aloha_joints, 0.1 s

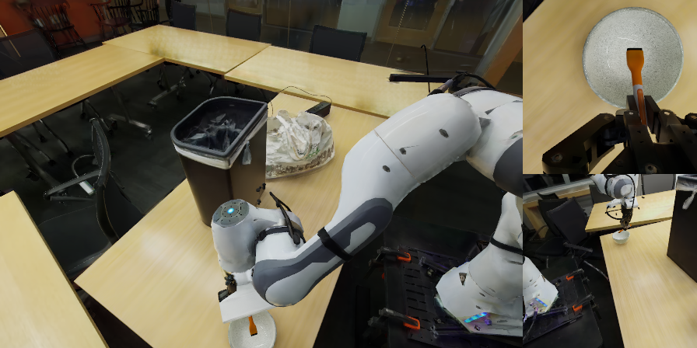R joints 2 32 17 -106 0 134 73, 594 215 123, -10 14 -99, 85 53 -1, 10. Camera 490 424 838, 20 -68 -70, -96 -27 -1
[0.032, 0.557, 0.290, -1.849, -0.001, 2.334, 1.279, 0.12]

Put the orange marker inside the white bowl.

[-0.001, 0.573, 0.319, -1.842, 0.054, 2.320, 1.233, 0.01]
